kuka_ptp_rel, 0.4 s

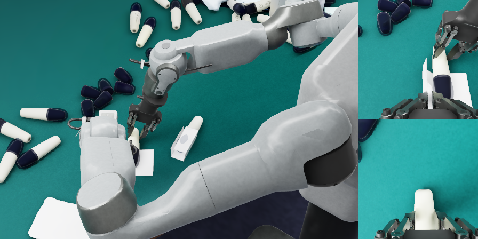R joints -9 73 -42 67 146 14 61, 582 25 23, 28 21 -94, -76 -55 -35, 30. L joints -6 -41 67 -86 -61 29 13, 543 126 81, 35 -48 -81, -81 -59 1, 9. Camera -189 830 1262, 42 -55 -73, -80 -60 0

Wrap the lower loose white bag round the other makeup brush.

R: PTP_REL {A1 -0.60, A2 0.12, A3 0.93, A4 0.10, A5 -1.00, A6 -0.23, A7 0.61}
R: GRIP(0.0)
L: PTP_REL {A1 1.25, A2 0.26, A3 0.34, A4 -3.40, A5 -1.06, A6 0.43, A7 -3.97}
L: GRIP(0.0)
